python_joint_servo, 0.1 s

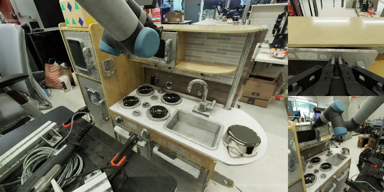R joints -189 -60 108 -197 -80 -6, 754 61 394, 87 3 -50, 4 -100 1, 6. Camera 163 -341 514, 64 55 -54, 62 -78 -5
arm.servo_j([-3.295, -1.049, 1.882, -3.442, -1.405, -0.108])
arm.gripper.move(0.006)

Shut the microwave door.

arm.servo_j([-3.292, -1.041, 1.867, -3.433, -1.407, -0.106])
